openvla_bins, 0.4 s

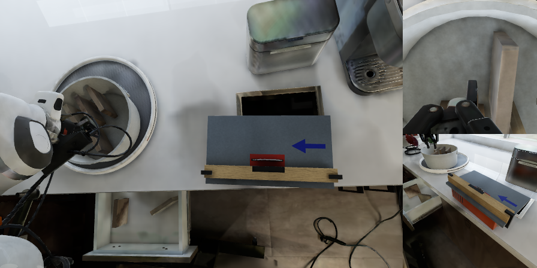R -348 17 784, 18 19 96, -81 58 4, 53. Camera 881, -16 -18 -97

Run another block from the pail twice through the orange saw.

128 128 128 129 128 128 153
